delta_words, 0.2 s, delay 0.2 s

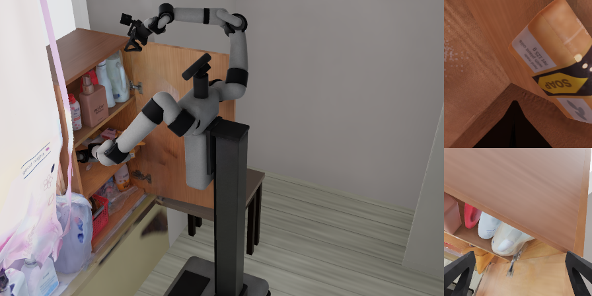R -397 954 2192, -73 62 28, 6 -36 93, 89. L -742 1487 1991, -74 67 10, 49 63 -60, 0. Camera 1545, 0 56 83, 100 0 0

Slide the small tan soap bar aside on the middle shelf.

R close 1 L left 4 down 4 away 1 cw 1
